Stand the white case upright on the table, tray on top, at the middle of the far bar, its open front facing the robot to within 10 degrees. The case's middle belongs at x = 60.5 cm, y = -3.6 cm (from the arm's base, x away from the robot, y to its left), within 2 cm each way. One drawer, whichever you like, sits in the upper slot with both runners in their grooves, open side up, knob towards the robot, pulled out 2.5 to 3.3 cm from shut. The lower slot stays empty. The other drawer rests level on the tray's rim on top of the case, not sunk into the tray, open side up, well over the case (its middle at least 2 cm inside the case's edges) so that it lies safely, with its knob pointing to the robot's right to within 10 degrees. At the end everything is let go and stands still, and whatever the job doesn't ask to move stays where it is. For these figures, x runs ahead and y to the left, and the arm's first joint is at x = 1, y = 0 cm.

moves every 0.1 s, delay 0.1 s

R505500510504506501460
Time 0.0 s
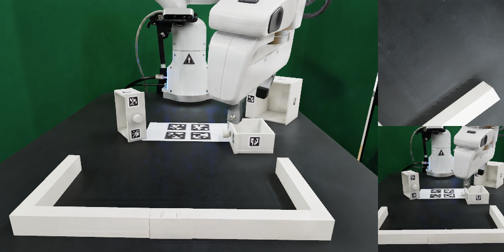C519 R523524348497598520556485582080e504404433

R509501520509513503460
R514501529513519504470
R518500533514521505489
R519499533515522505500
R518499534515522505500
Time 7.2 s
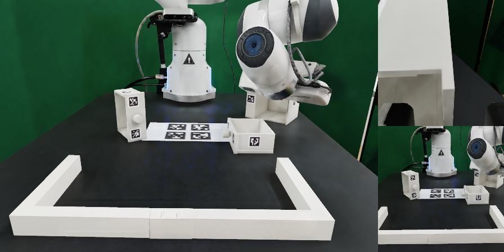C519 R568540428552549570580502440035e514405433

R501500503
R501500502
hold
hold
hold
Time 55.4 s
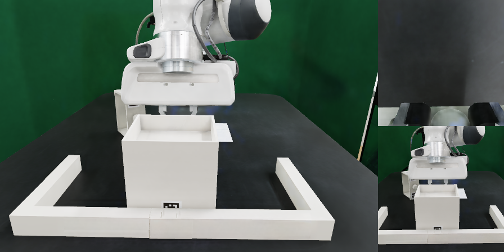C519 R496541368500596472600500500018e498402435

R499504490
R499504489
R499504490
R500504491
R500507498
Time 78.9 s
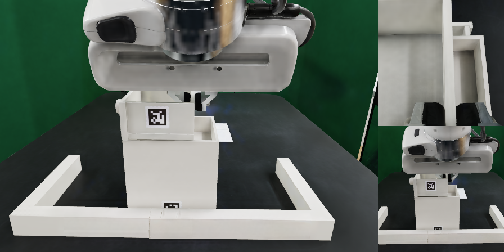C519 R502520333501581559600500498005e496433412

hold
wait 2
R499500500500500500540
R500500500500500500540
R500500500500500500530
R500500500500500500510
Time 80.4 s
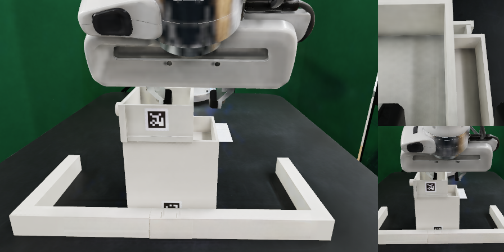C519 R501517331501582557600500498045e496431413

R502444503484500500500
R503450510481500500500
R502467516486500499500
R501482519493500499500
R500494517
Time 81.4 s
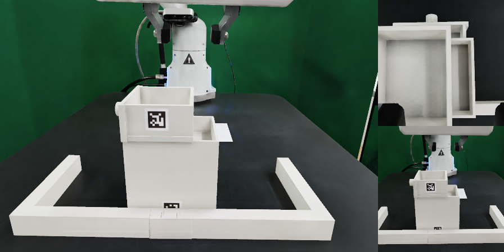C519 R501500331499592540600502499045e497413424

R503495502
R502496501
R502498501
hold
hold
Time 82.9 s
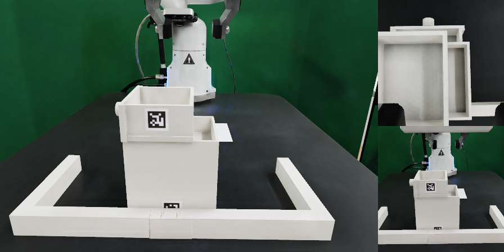C519 R502499332500592539600500499045e496412425

hold
hold
hold
hold
hold
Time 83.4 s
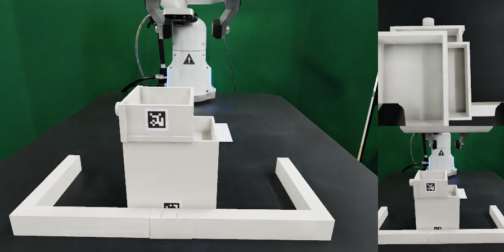C519 R502499332500592539600500499045e496412425

hold
hold
hold
hold
hold
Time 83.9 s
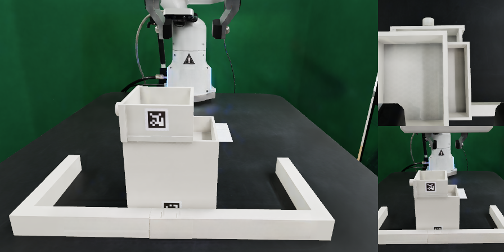C519 R502499332500592539600500499045e496412425

done
